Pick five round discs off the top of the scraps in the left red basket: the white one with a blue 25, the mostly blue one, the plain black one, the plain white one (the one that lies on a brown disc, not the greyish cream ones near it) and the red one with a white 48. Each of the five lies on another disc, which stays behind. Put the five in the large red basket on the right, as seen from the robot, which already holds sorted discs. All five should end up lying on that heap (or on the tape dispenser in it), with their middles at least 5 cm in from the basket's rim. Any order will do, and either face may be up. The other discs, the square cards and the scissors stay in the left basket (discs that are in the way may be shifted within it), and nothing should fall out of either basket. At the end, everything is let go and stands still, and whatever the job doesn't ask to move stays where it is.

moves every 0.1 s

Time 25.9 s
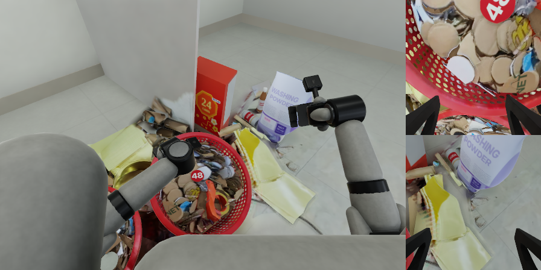C546 R587611383513565575598478502089e582599271 L469648354492597523555524420068e438592271

L459497477498494499500
L470506478497495499500e488505475
L474514478496496498500e494510473
L473517481497496498500
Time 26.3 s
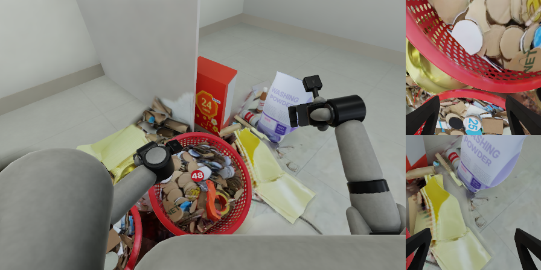C546 R587611383513565575598478502089e582599271 L456649347493598521561521424068e432592261

L472520479497496499500
L473521478497496499500
L472520480497496498500
L470519480497495499500
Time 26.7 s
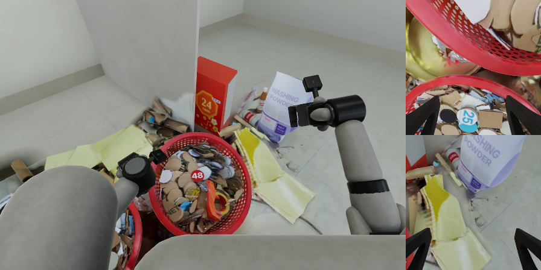C546 R587611383513565575598478502089e582599271 L444655340493598517567517428068e431595252

L472519480496496498500
L473519480496496498500
L471518481496496499500
L471521479495496498500
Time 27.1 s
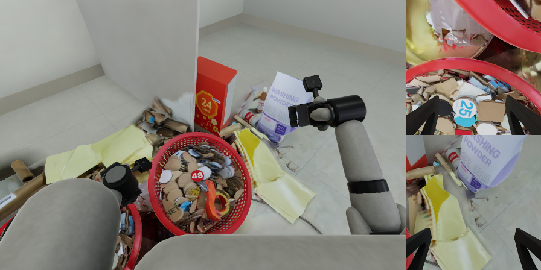C546 R587611383513565575598478502089e582599271 L433661334495599513571512431068e431597245

L470521479495496498500
L470519480495496498500
L472519481496496498500
L470519481496496498500
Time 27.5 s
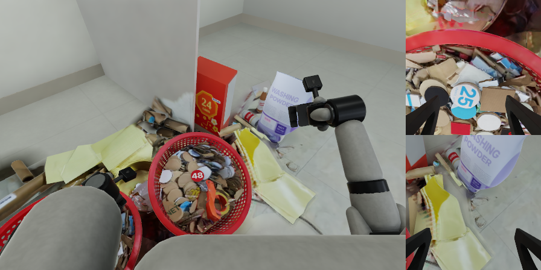C546 R587611383513565575598478502089e582599271 L421667327497600507575507434068e431597241

L471519481496496497500
L477521484496497497500
L483520487497498498500
L489518491498499498500
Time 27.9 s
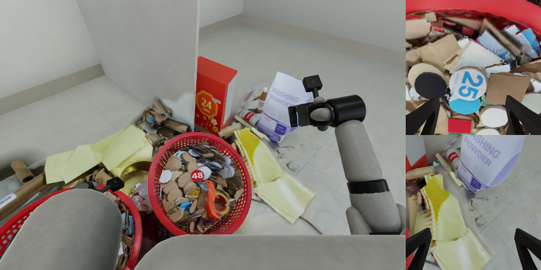C546 R587611383513565575598478502089e582599271 L412675322499600502577502436068e431597239

L489513494499499498500
L491512495499498498500
L493509496
L497508498
